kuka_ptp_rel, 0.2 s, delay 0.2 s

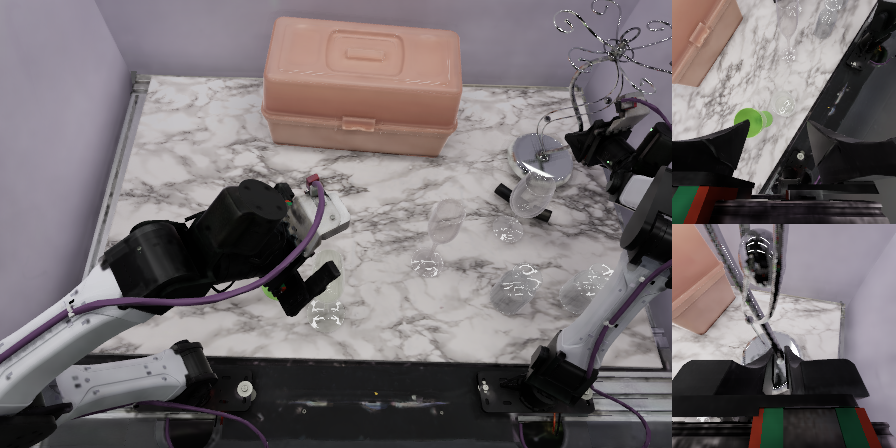R joints -29 119 68 33 -46 -10, 516 -457 114, 93 30 -21, 30 -95 -5, 11. L joints -59 52 70 -57 -1 3, 132 106 290, 43 -65 -63, -86 -50 -7, 91. Camera -170 86 936, 49 -3 -87, 0 -100 3

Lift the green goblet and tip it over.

R: PTP_REL {A1 -0.03, A2 -0.10, A3 0.29, A4 -0.98, A5 -0.01, A6 -0.17}
R: GRIP(0.0)
L: GRIP(91.4)
